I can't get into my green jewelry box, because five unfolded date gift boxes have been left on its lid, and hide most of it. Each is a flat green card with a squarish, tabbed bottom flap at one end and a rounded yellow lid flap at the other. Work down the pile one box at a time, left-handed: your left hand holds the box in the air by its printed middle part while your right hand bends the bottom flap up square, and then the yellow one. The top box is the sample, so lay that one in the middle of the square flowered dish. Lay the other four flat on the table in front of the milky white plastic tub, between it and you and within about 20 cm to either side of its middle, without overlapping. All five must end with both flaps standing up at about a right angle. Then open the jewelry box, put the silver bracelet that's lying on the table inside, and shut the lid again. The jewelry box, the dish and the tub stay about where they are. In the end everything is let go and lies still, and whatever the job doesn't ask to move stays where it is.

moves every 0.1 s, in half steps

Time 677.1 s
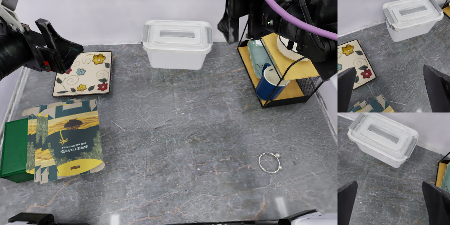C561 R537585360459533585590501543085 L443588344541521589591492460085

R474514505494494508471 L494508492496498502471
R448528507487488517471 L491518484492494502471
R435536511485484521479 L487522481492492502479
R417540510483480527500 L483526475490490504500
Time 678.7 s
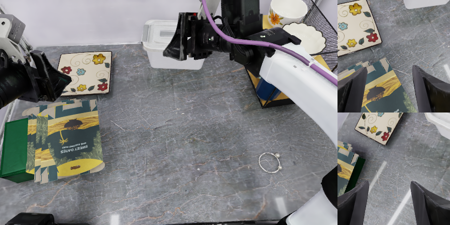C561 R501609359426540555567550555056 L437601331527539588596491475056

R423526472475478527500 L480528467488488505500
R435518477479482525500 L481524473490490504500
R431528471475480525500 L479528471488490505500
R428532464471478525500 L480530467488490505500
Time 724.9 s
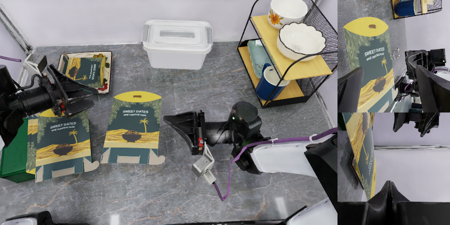C561 R497630319400505498495400506000 L452622331576529559541409492065

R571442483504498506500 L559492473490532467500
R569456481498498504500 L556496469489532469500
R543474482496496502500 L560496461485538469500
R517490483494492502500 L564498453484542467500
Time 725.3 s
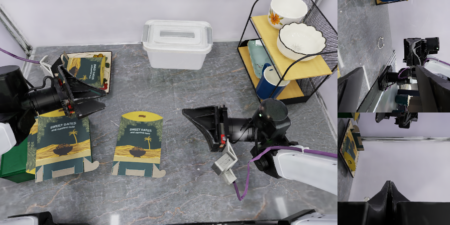C561 R508622319400503501497400503000 L458621329586520547527404492065

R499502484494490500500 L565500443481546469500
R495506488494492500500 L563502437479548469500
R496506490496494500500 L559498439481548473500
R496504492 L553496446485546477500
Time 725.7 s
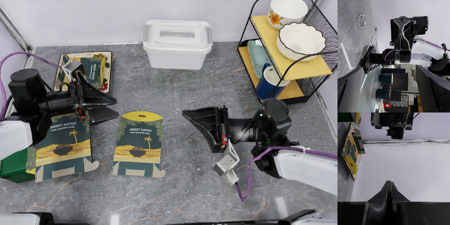C561 R508622318400503499497400504000 L467623323596511527513401497065

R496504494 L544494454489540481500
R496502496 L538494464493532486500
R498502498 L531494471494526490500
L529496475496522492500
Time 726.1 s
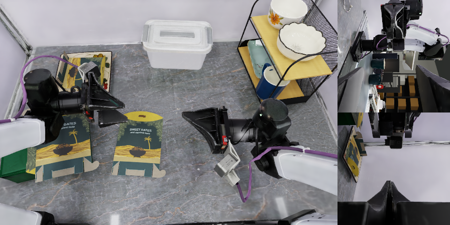C561 R508623317400503497497400506000 L472622321599505514506400498065

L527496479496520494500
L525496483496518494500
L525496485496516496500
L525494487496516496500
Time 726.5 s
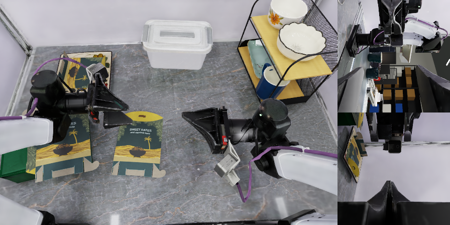C561 R508623317400503497497400506000 L474623319600503507503400499065

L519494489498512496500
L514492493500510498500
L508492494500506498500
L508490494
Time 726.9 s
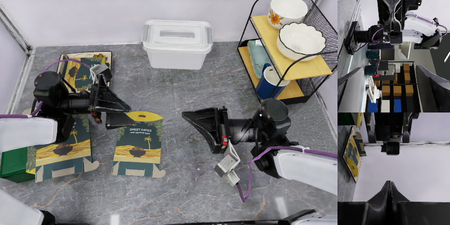C561 R508623317400503497497400505000 L475623319600502504502400500065

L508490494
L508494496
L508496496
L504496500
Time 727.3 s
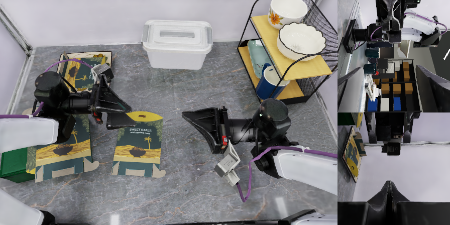C561 R508623317400503497497400505000 L476622318600502502502400500065

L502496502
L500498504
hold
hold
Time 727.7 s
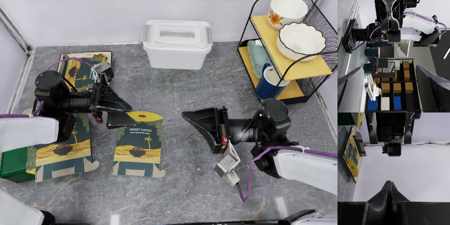C561 R508623317400503497497400505000 L476622318600501502501400500065

hold
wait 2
R500508508488506497500 L511508529498490506519
R499516514476510497500 L521516557496480510519
R499520518470512497500 L525520569493476512514
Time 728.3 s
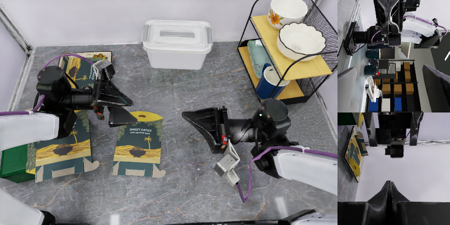C561 R508623318400503498497400509000 L478621322600503504503400499083

R501528524460516494500 L528538577491468520500
R501534528454520494500 L526554581489464525500
R501530526460516494500 L521548567491470524500
R503530528456520494500 L517556563491470530500
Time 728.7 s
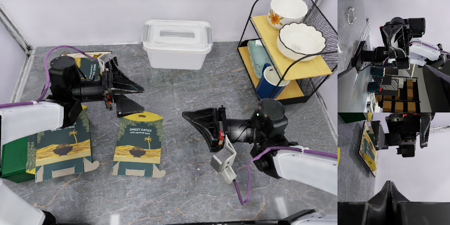C561 R508627320400505504496403524000 L482624331598510515510400503084

R503532530452522494500 L513566561490470536500
R504536532448524493500 L511574557492472544500
R504536532446526493500 L508580550492476550500
R506534532446528493500 L498586536491480554500
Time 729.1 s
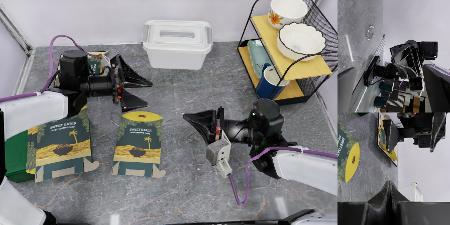C561 R509635323401511513496413548000 L485632341592528527526404508084

R504532532446528495500 L491588524491484558500
R507530530448530495500 L482588509489490560500
R509528528448530495500 L478586501489494560500
R511530527448530495500 L471580489489500560500
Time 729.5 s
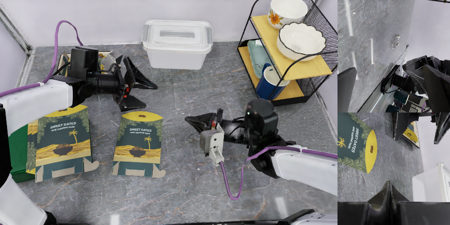C561 R511642325404519522501428569000 L485640344582550530548413513084

R511528525448532495500 L467578480489504560500
R513528523450532496500 L461570470489508560500
R513528519450532496500 L458564464489510558500
R515526517452534496500 L452556458489514558500
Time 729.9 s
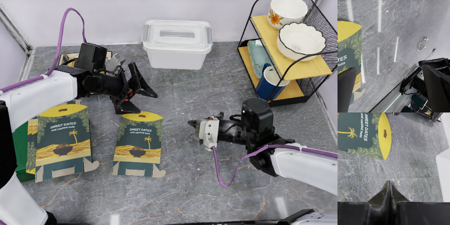C561 R513649327409529529510448585000 L482648342568569525568428514084

R515524517454534496500 L448552453489518558500
R515524513454536496500 L444544449487520555500
R515520513456536496500 L441540445485524555500
R517520511456538496500 L437532441483526553500
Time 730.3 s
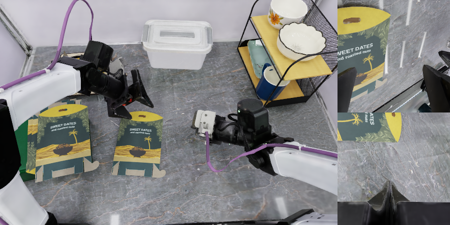C561 R516656326415540535523468592000 L477652338553583517583445510084

R520518509458540496500 L435526439483528553500
R522518507460540496500 L433520435483528551500
R522516505460540496500 L433516433482530551500
R522514505462542496500 L441528441483526551500
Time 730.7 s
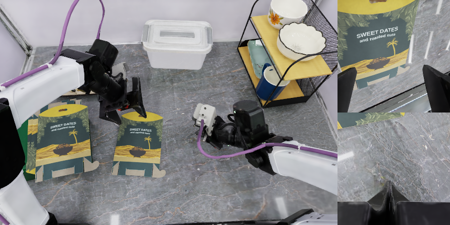C561 R520662324424551539539488591000 L471654332536593508593463502084

R522508505464542496500 L448538449483522551500
R514500507476532497500 L458536460488516541500
R512494509482526497500 L465534468490510536500
R505486512490520500500 L471526481495506528500
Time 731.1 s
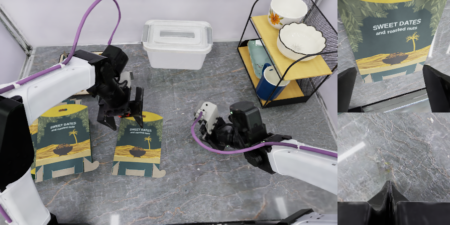C561 R524666322432560541552500586000 L468659328521598502598479496084

R503482514494518500500 L475526485497504526500
R501480516496514502500 L481526487497502522500
R499478516498512502500 L481526487497500522500
R497476518498512502500 L483524487495500520500
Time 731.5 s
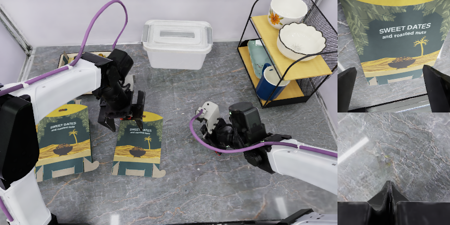C561 R525668321435564541557505582000 L468662327514599501599486494084

R499476518500512500500 L483524489497498520500
R497476518500510500500 L485522489497498518500
R495474518504508502500 L484514491497498514500
R493472520506504502500 L486508491497498512500
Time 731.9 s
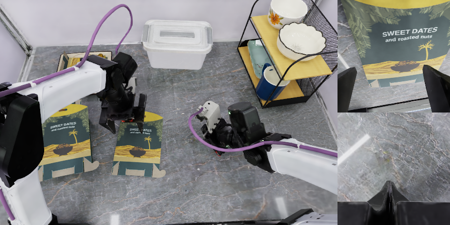C561 R526669321438566542561507579000 L468664327510600500599490494084

R491470522508502504500 L486506493498498510500
R489470521508502504500 L486504493498498508500
R489470521508502504500 L486502493498500508500
R491472520508500502500 L488502493498500508500
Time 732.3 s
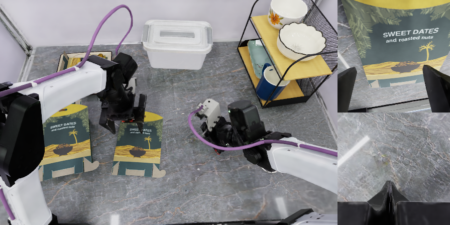C561 R526667322438565543561507579000 L467665327509600500599491495084

R493480512506500502500 L488502491498500508500
R498488504 L490502494
R500494500 L494500494
L496500492
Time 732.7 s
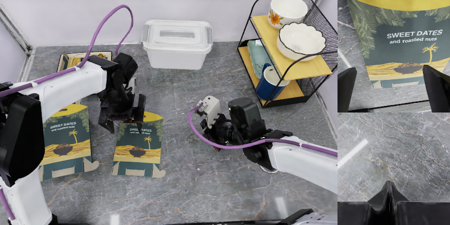C561 R525665323437564545561506579000 L466665327507600501600493495084

L498500494
L498500494
hold
hold
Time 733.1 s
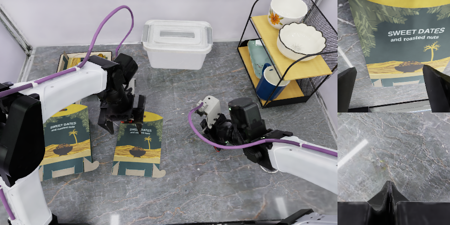C561 R525665323437564545561506579000 L466665326506600500600494495084

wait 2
R500516496 L500514496
R498528492 L498526492
R498534490 L498534490500498498500
R501544488 L497540486
R503546488 L499538488
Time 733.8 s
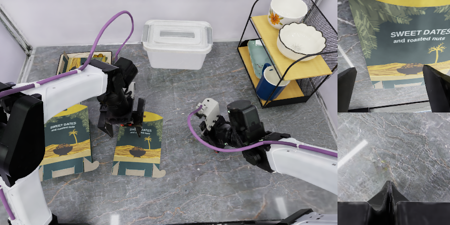C561 R525667323437563545561505579000 L465668324506600499600494495084

R502542490 L500534494
R500534492 L500528496
R500530494 L500528496
R500532494 L502528496
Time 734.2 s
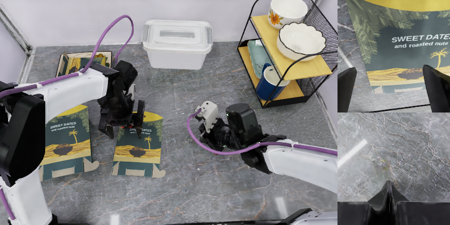C561 R524670323437563545561505579000 L465670324506600499600494495084

R502534492 L500530496
R504536490 L500532494
R504530490 L500526494
R502524492 L500520494
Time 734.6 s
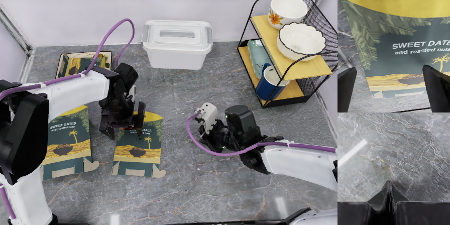C561 R524672323437563545561505579000 L466672324506600499600494496084

R502520492 L500516496
R504520490 L500514494
R505522488 L498514494
R505522488 L498512494
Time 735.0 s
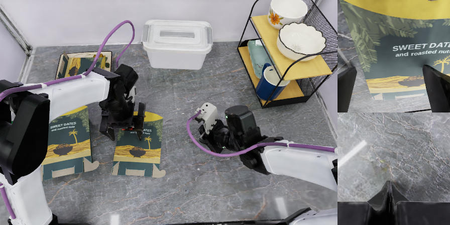C561 R524672322437563545561505579000 L465673324506600499600494496084

R504520490 L500508496
R502512494
R500504498
R500504496
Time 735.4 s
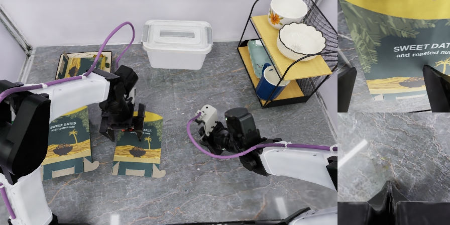C561 R525674322437563545561505579000 L465674324506600499600494496084

R502504496
R502504496
R502504496
R502504496
R502504496
R502504496
R502504496
R502504496
R502504496
R502504496
R502504496
R502504498
R502504498
R502504498
R502504498
R502504496 L510502500
R500504496 L518500501
R500504496 L530500499
R500504498 L540500500
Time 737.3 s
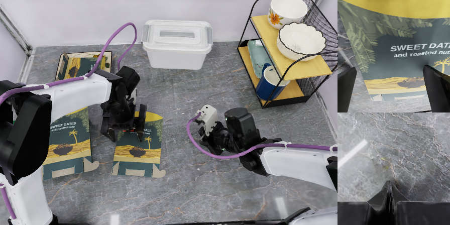C561 R525674322437563545561505579000 L466674323505600500600495495084

R502504498 L550498502
R502504498 L556498505
R502504498 L562498507500498494500
R500504496 L566498507500496494500
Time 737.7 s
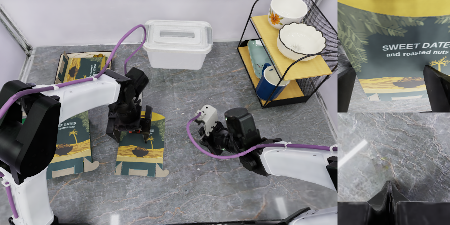C561 R524674322437563545561505579000 L470674322502600499600498495084

R500504496 L572498507500496492500
R500504496 L582498506500498490500
R500504498 L586498506503500488500
R500504498 L590500504501500486500
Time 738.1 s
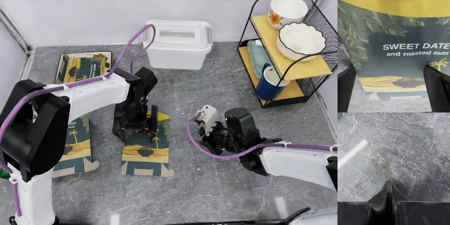C561 R524674322437563545561505579000 L474674323499600499600501495084

R500504498 L590500502501500486500
R502504498 L594500503501498484500
R502504498 L596502501501498482500
R502504498 L602502499499498482500
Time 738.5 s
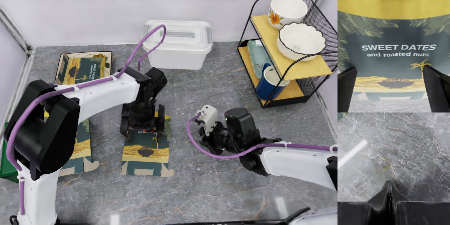C561 R524674322437563545561505579000 L481674323497600500600503496083

R500504496 L600502499499500480500
R500504496 L596502499499500480500
R500504496 L588502496499500480500
R502504498 L578502496499500482500
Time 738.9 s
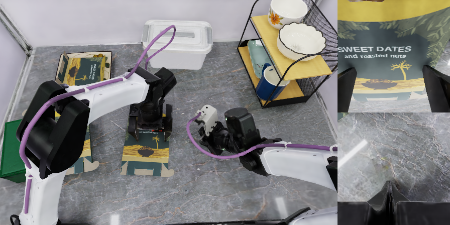C561 R524674322437563545561505579000 L486674323498600500600502496083

R500504498 L574502498499500482500
R502504498 L570502495499500482500
R500504496 L570502495499500484500
R500504496 L574502498499502484500
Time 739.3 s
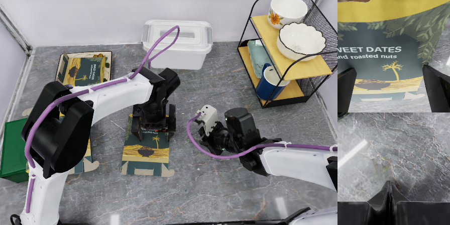C561 R524674322437563545561505579000 L489674323498600500600502497083

R500504496 L572502497499502484500
R502504498 L564502497499502484500
R502504498 L558502497499502482500
R502504498 L556502497499502482500
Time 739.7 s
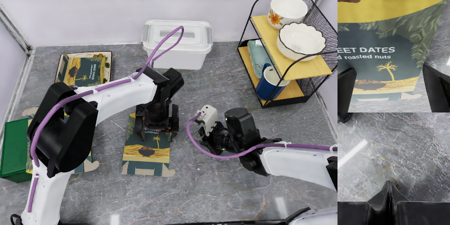C561 R524674322437563545561505579000 L491674323498600500600502496083

R500504496 L556502497499502482500
R500504496 L556502497499502482500
R500504496 L556502497499500482500
R500504498 L556502497499502482500
R500504498 L556502497499502482500
R500504498 L536496498499502482500
R502504498 L518490499499502482500
R502504498 L508478498499502482500
R500504498 L500468500499502482500
R500504496 L480462499499502482500
R500504496 L460458498497502480500
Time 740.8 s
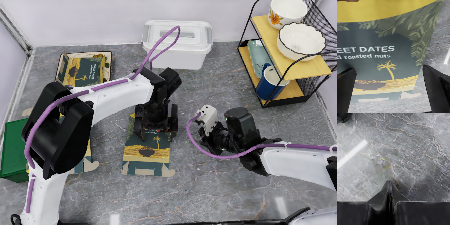C561 R524674322437563545561505579000 L491674323502600501600498496084

R502504498 L436460499497502478500
R502504498 L426464504499502480500
R502504498 L437464513505504480500
R500504496 L465464514507506482500
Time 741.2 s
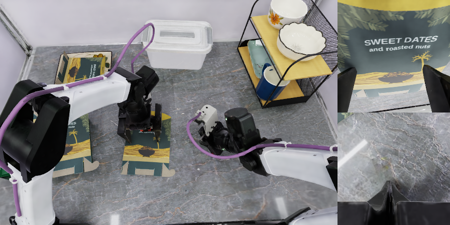C561 R524674322437563545561505579000 L479672322508600497600492499084

R500504496 L475472511507508484500
R500504496 L481474511507508484500
R500504496 L476476509507506484500
R500504498 L471476511507504488500
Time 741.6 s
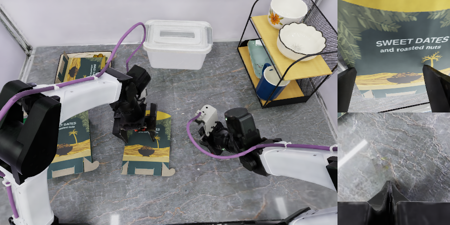C561 R524674322437563545561505579000 L476672322514599497599486497084

R502504498 L476478509506504492500
R502504498 L480484509506504496500
R500504498 L482490507506504496500
R500504496 L480494507506504498500
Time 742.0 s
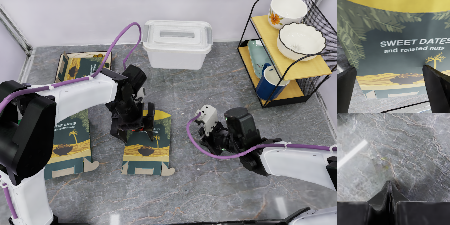C561 R524674322437563545561505579000 L475672322517599498599483497084

R500504496 L480500509
R502504498 L480506507
R500504498 L482506507
R500504496 L482506507
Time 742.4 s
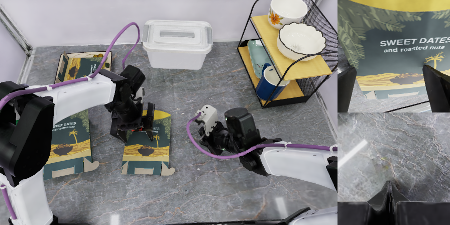C561 R524674322437563545561505579000 L475672322518598498598482497084

R500504496 L482504507
R502504498 L482506507
R502504498 L482506507
R502504498 L482506507
R500504496 L482504507
R500504496 L482506507
R500490498502494498540 L482506507
R500476498504490496540 L482504507
R498472502514480493537 L482504507
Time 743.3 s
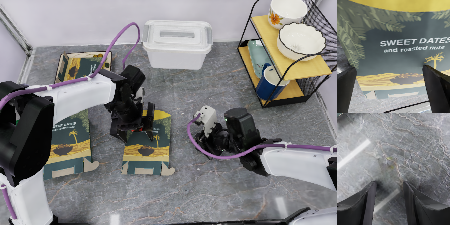C561 R524674320435563542559506581039 L475672322518598498598482497084

R498468510523474489508 L482504507
R493466520533466490500 L482506507
R489464523540460492500 L482506507
R487460525544458492500 L482506507
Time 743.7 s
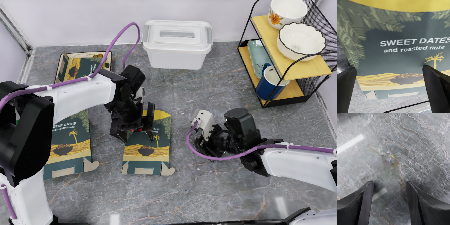C561 R524673320433563538547496588045 L475672322518598498598482497084

R487458529548456492500 L482504507
R484458531550456492500 L482506507
R484454533552456495500 L482504507
R482452533554456497500 L482506507
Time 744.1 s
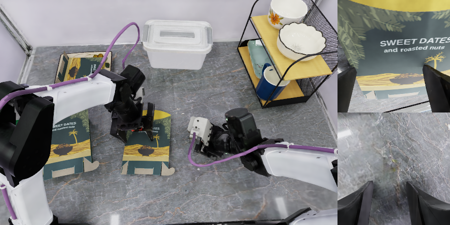C561 R523672321429562534528480594045 L475672322518598498598482497084

R478450535556456499500 L482506507
R474448533558456501500 L482504507
R472446533558456501500 L482506507
R470448531558456501500 L482506507
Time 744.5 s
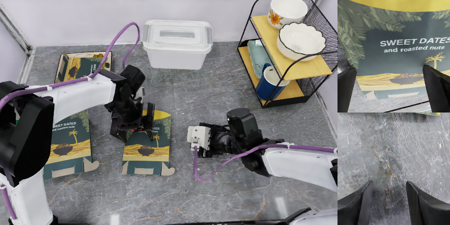C561 R522670322426559531509463592045 L475672322518598498598482497084

R468448531560456503500 L482506507
R464454530560456503500 L482504507
R461460528560456503500 L482506507
R457462528562458503500 L482506507
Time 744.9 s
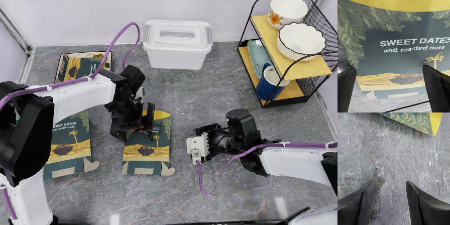C561 R519670324422556528492446584045 L475672322518598498598482497084

R453462526562458505500 L482506507
R449462522564458505500 L482504507
R449466516562458503500 L482504507
R450468508562458503500 L482506507
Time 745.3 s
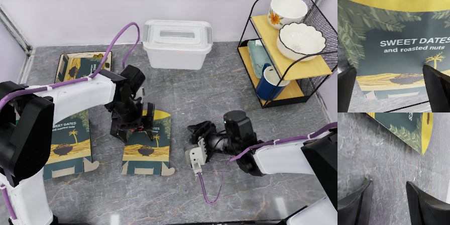C561 R514669326418550526478429567044 L475672322518598498598482497084

R452472504560458503500 L482504507
R454474500558460503500 L482504509
R454476496558460503500 L482504507
R458478490554464503500 L482506507
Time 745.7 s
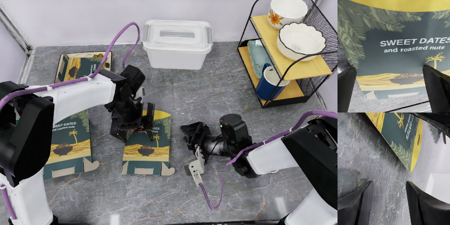C561 R509669326414546523467416543044 L475672322518598498598482497084

R463478488548466502500 L482506507
R467478488542472504500 L482504507
R469480486538474504500 L482506507
R471480487536474504500 L482506509
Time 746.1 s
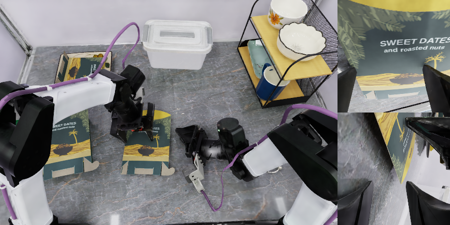C561 R506669325412543521462411524044 L475672322518598498598482497084

R471480485534474504500 L482506507
R473480487530478505500 L482506507
R477478489522482505500 L482506507
R482478493516488507500 L482506507
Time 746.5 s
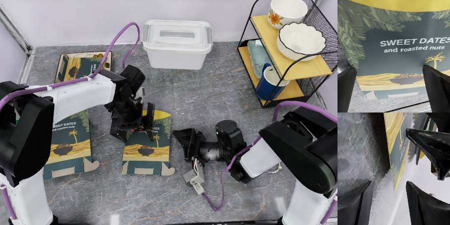C561 R504670323411542519460409512045 L475672322518598498598482497084

R486478495510490506500 L482504507
R486478497508492506500 L482504507
R486478497508492506500 L482506507
R488478499508494506500 L482506507
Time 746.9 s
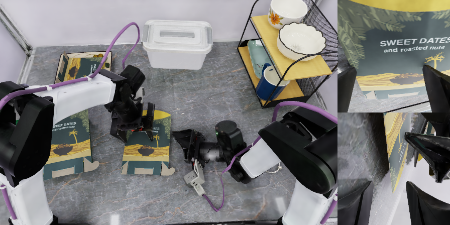C561 R503669322410541517460409511045 L475672322518598498598482497084

R490480502508496506500 L482506507
R494482506508498504500 L482506507
R496482508506498504500 L482506507
R498488506 L482504507
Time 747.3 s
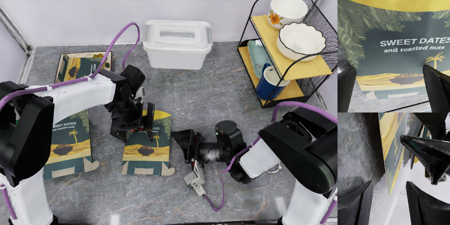C561 R502668322410540516461408509045 L475672322518598498598482497084

R498488506 L482504507
R498490508 L482504509
R498490508 L482506507
R498490508 L482504509
R498490508 L482504507
R498492508 L482504507
R498492506 L482504507
